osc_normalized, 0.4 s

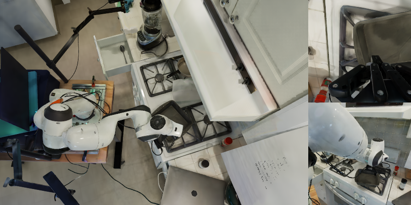R 565 -127 146, 28 10 -95, -48 87 -5, 0. Camera 457 -399 1404, -1 34 -94, 100 2 0

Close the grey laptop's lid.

[0.080, -0.339, -0.001, 0.036, -0.054, -0.109, 1.00]
